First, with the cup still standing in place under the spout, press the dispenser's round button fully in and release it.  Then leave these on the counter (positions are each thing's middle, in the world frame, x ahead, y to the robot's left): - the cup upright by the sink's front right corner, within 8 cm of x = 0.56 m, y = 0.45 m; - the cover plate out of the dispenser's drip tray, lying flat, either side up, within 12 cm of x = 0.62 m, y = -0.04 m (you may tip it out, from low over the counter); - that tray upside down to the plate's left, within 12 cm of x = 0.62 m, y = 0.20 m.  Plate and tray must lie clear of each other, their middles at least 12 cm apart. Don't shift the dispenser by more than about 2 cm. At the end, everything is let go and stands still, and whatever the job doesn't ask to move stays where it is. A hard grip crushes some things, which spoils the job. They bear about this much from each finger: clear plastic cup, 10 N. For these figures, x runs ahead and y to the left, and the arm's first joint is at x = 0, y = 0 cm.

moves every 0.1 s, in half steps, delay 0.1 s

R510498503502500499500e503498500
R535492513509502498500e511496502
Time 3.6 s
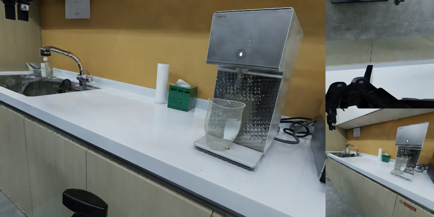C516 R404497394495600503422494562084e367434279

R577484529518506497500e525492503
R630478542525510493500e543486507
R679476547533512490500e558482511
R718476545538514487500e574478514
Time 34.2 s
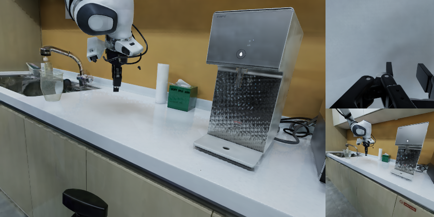C516 R465545448490588546479453586036e409432337

R689530431531542511500e575524493
R685530419530544507500e573524487
R681532408528546504500e572524483
R672532396526546501500e570524477
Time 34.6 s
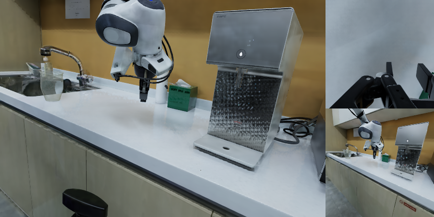C516 R494549432500579561501439579036e418434333

R662532389523546500500e568524474
R650534383522546499500e564524469
R640534381519546495500e560524467
R625534380516544495500e556524465
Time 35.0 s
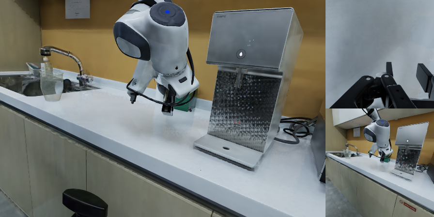C516 R518552410518572567519430569036e425436328

R612534382512542496500e553524464
R598532388510540497500e548522464
R587530396510536497500e545522466
R576528405509534498500e540520467
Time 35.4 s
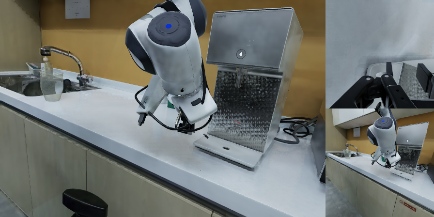C516 R533557386537567565532426558036e431438321

R564528416506530498500e535520471
R554524429504526499500e533518475
R544522446504520499500e530518480
R535518463504516499500e526516485
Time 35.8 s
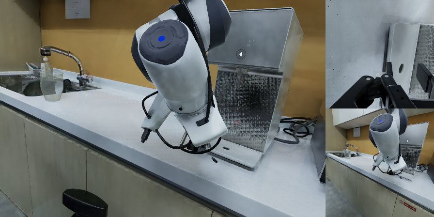C516 R539559374545565561538424553036e433439317

R528514481503510500500e523514490
R522512499501506502500e520514497
R519508508
R515508513
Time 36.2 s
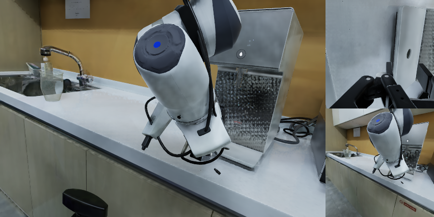C516 R541560370548565559539424551036e434439315

R515508513
R514508512
R516508511
R514508509
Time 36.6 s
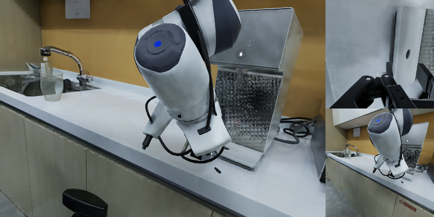C516 R542560371548565559539424551036e435440315

R510508507
R506506505
R502502503
hold
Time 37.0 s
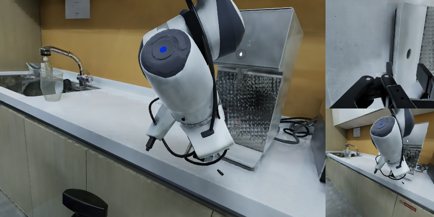C516 R543562371548564560540424550036e436441315

R497496502
R496496501
R496496501
R496496498
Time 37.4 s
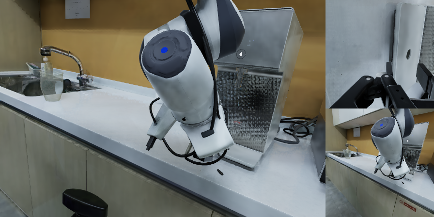C516 R543562372548565559541424550036e437441316

R498496497
R498496497
R498496497
R498496497
R498496497
R498496497
R498498497
R495500496
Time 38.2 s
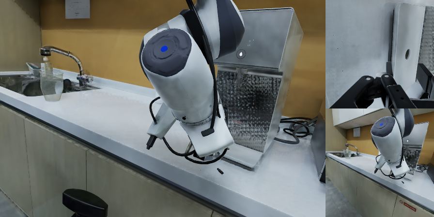C516 R543561372548564559541424550036e436441316

R495502496
R495502496
R496502498
hold
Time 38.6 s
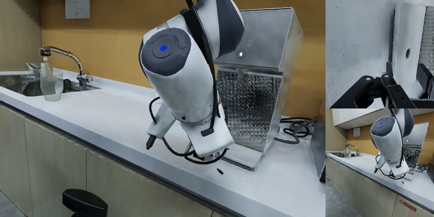C516 R543561371548565559541424550036e436441316

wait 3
R502504506
R504508509
R507514512
R510518513
R510518510
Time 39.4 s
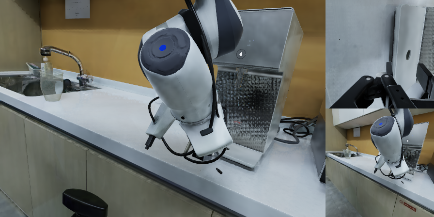C516 R542561372548565559540424551036e436441316

R514522512
R517526512
R521528514
R525530516
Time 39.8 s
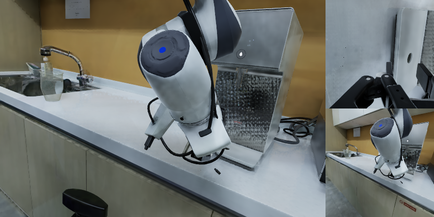C516 R542563373547565560541424551036e437441316

R527530515
R527532512
R526532508
R525532506
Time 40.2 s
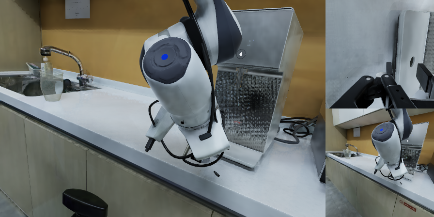C516 R542565374546565560541424550036e439443317

R524532505
R522532503
R521534504
R521534504
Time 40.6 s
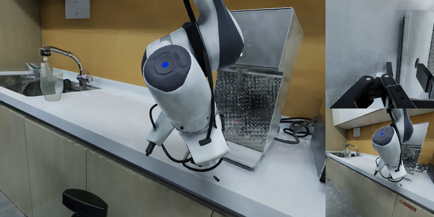C516 R542567374546565560541424550036e440444317

R522536506
R522536506
R500500500500500500500
R500500500
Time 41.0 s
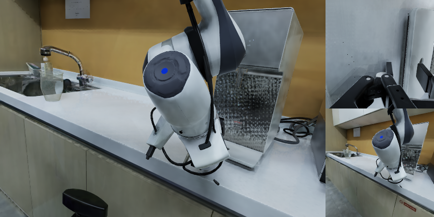C516 R543568374547565560541424550036e441445317

hold
hold
R521502514502502499500
R540502530500504497500
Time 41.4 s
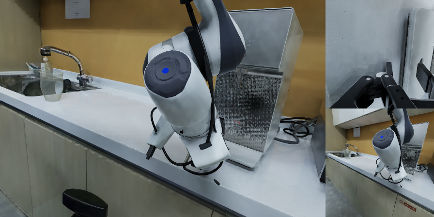C516 R543568374547565560541424550036e441445317

R551502541
R557508552
R549514548
R543516540
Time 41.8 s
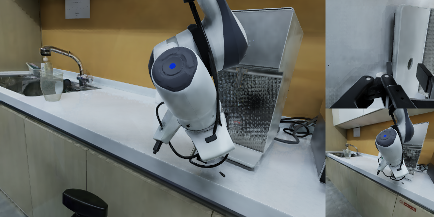C516 R548566380548564560540424550036e443446319

R536504528
R534486525
R533468523
R531454524
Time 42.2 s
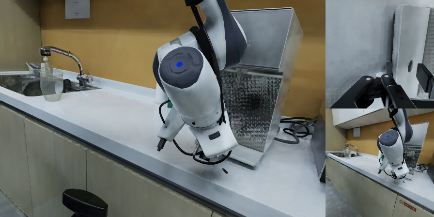C516 R549566381547565559541424551036e444447319

R526462521503502498464
R519472515503502498464
R513486510502502499468
R514492512502500499477
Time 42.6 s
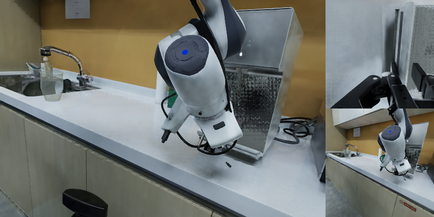C516 R551562382548565558541424551015e443446320

R515494516504500499485
R514498515504500499486
R512502513503500500486
R512502513
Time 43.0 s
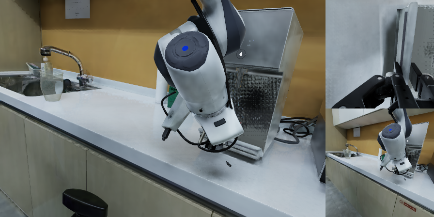C516 R551561382548565559541424551013e442446320

R512502513
R512504513
R511504512
R498474494
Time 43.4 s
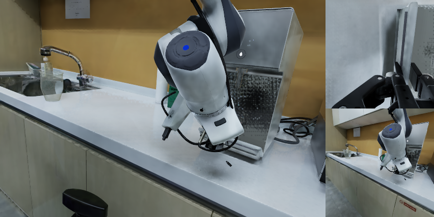C516 R551560382548565559541424551013e441445319

R483444478
R467412457
R448390439503500500488
R450410450504500499489
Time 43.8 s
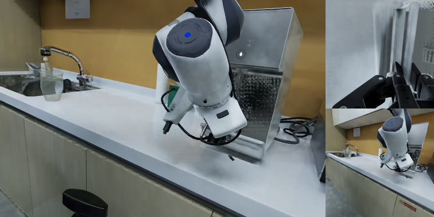C516 R550550377549565558541424550011e436441318

R456440468503498500489
R466474488
R476494501
R485502504
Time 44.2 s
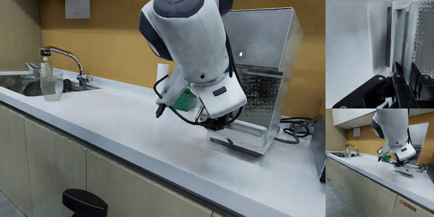C516 R546545374549565558541424551011e429436317

R492500503
R497496500
R500492500
R500492500
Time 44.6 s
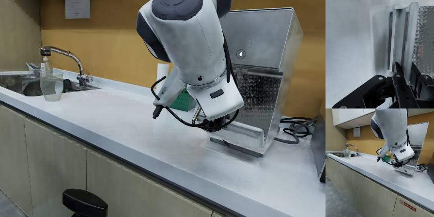C516 R545546374548565559541424550011e428436317

R500494500
hold
hold
hold
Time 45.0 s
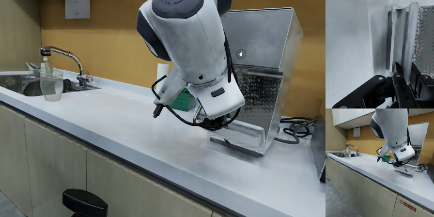C516 R545545374548565560541424550011e428435317

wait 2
R471484495486494495490
R443468488471488492490
R419452486460482490490
R406440486453482488490
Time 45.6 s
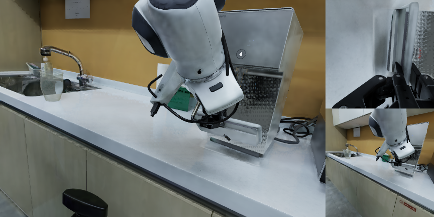C516 R540543373545569557536428559011e422433318

R404438495452480486490
R407442500452478486490
R418452512453476488490
R430458521453474488490
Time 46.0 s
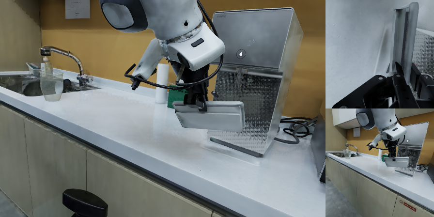C516 R527535374541579545523444579011e407428320

R447466536456472488490
R456470548457470490490
R462474559461468492490
R467474563465466494490
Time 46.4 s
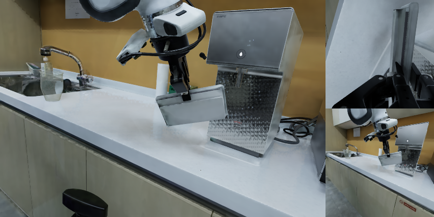C516 R517532381538587531507464593011e398426321

R470476566468462494490
R473474571468460494490
R475474577471458492490
R476474581474456492490
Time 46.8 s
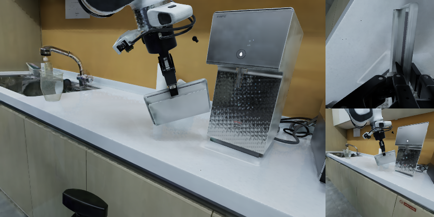C516 R509532390535592520484485598011e395426323

R475480582476454491490
R473484583477454490490
R473490586479452486490
R471496590481452485490
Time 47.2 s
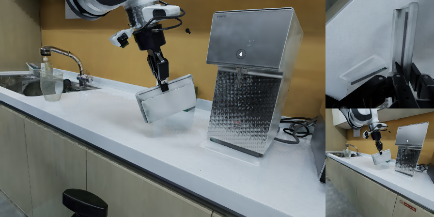C516 R503532398536592514465500594011e395426324

R469502591482452483490
R467508593482452483490
R465512592484454479490
R465516592486454478490
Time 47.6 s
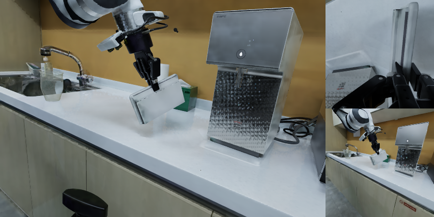C516 R496535406542591508446517582011e395427326

R465518592485456477490
R462522592486456475490
R461526590485458474490
R461528587483460475490
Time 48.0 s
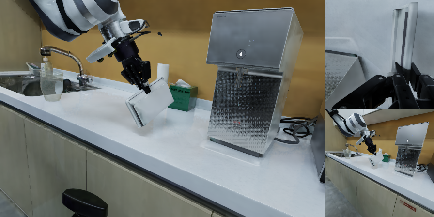C516 R489540414553584506434537565011e399427327

R460530586481464475490
R459528589479466476490
R459528591476468475490
R457532593475470477490
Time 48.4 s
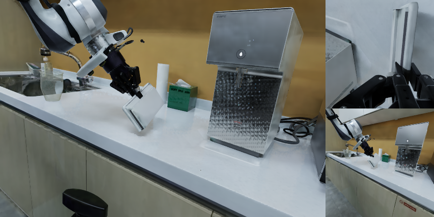C516 R483546420568574503433560544011e408430330

R456536591472472476490
R454544588470474477490
R453550584469476479490
R457554578468480481490
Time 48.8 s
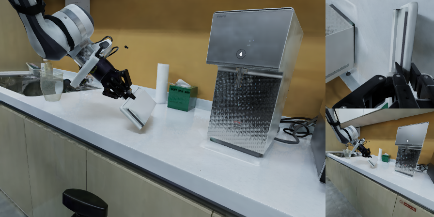C516 R477549426578562500440575526011e415433335

R468548564476486491490
R474548558478488494490
R480544553478490494490
R482540549476490495490
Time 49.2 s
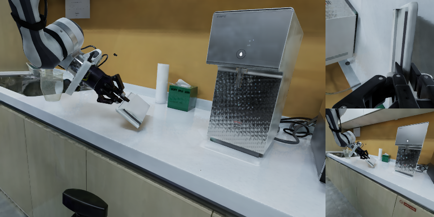C516 R473554431584553497447584514011e422440343

R480538546478490497490
R480536543479492499490
R485536537484492502490
R489538531488494504490
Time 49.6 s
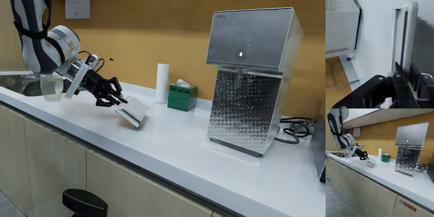C516 R471556434587550496451587508011e424443347

R492540526490496507490
R495540524490496507490
R494534525492496506490
R491528524492496506490
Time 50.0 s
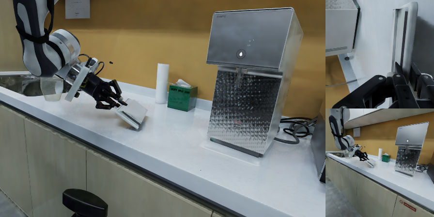C516 R471559434587550495451587506011e425445349

R489524526493496508490
R488522524493496508490
R490520523495496506490
R490522523493496508490
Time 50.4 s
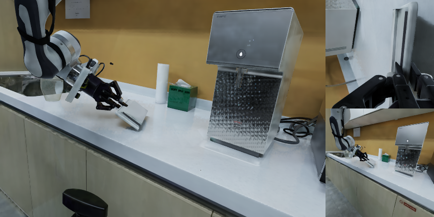C516 R471559434587550495451587506011e426446350

R490520520495496506490
R492518516495498506490
R496512508
R498506501
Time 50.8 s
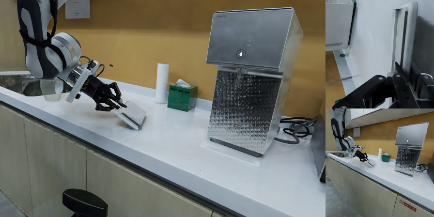C516 R470561437586551496449586503011e426447352

R498504497
R496504495
R496504495
R496504495
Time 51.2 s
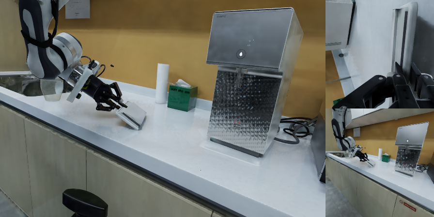C516 R470561438586551495449586503011e426448352

R497508492501500502514
R496512488500500503513
R493520488500500503523
R496522488500500500514
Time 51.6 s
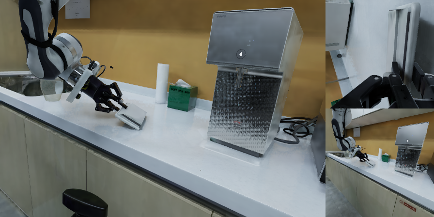C516 R470563437585553495447585503027e427448352

R491524492500500497507
R486526495
R473518501
R464510502504500495500
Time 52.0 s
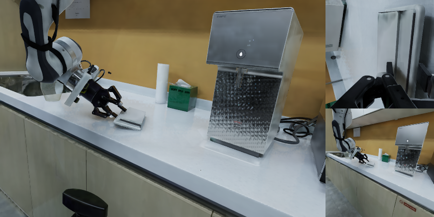C516 R468568436584555494445584501034e427449354

R454500502505502494500
R447500500505502494500
R452470496506504511500
R460440493505504529500
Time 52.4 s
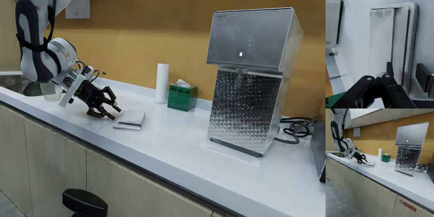C516 R461568437583555495445583501034e425448354

R487434492506502544508
R518426491505500546508
R542440486505498546514
R545460480505498546508
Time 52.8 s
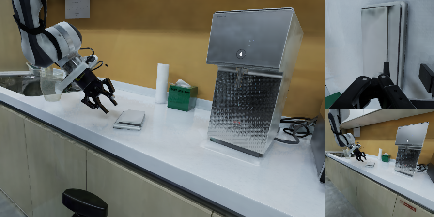C516 R459561439566575495425566505044e425443346

R542472483505498549514
R538478487503498550508
R536478491503498550516
R535478493503498550511
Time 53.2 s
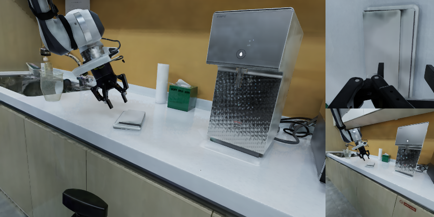C516 R466558437542591497410542507059e428440336

R520486497504496535508
R516490501503496533509
R511496502501498534508
R510494500501498534506
